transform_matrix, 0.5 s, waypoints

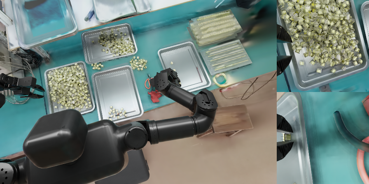R 251 -606 22, -10 -54 -83, 98 -20 1, 17. L 400 232 154, -7 -25 -97, -96 28 0, 26. Camera -22 -232 1062, 27 -9 -96, -30 -95 0
right matrix: 0.170 0.980 -0.100 0.251 0.816 -0.197 -0.544 -0.606 -0.553 0.011 -0.833 0.022; gripper: 0.017
left matrix: -0.274 -0.959 -0.071 0.400 -0.927 0.283 -0.247 0.232 0.257 -0.002 -0.966 0.154; gripper: 0.026

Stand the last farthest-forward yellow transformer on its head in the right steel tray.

right matrix: 0.163 0.981 -0.106 0.248 0.818 -0.195 -0.541 -0.603 -0.551 0.002 -0.834 0.048; gripper: 0.028
left matrix: -0.274 -0.959 -0.070 0.400 -0.927 0.283 -0.247 0.231 0.257 -0.003 -0.966 0.154; gripper: 0.027
